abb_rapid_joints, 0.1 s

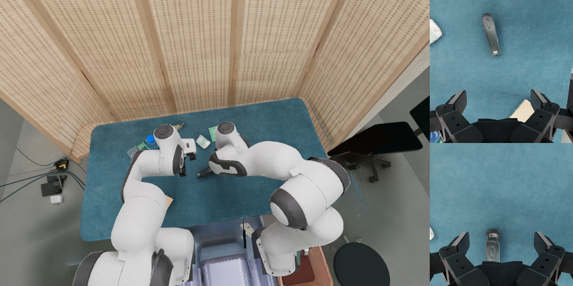R joints 17 -2 12 -146 -1 144 55, 398 -36 137, 0 -1 -100, -95 -33 0, 85. L joints -4 -32 -7 -158 -10 128 34, 348 170 234, 2 -7 -100, -99 -12 -1, 85. Camera -86 32 1250, 47 -2 -88, -8 -100 -2
T_ROB_R: MoveAbsJ [16.8,-1.8,11.6,-146.0,-0.7,144.3,55.0], vmax, fine, tool0;
T_ROB_R: g_MoveTo 84.9;
T_ROB_L: MoveAbsJ [-4.2,-31.9,-7.2,-158.3,-9.7,127.9,33.6], vmax, fine, tool0;
T_ROB_L: g_MoveTo 85.0;

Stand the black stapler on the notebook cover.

T_ROB_R: MoveAbsJ [12.7,-14.4,4.9,-156.7,2.0,142.2,41.5], vmax, fine, tool0;
T_ROB_R: g_MoveTo 85.0;
T_ROB_L: MoveAbsJ [-7.6,-17.2,-11.8,-158.1,-17.3,144.0,25.3], vmax, fine, tool0;
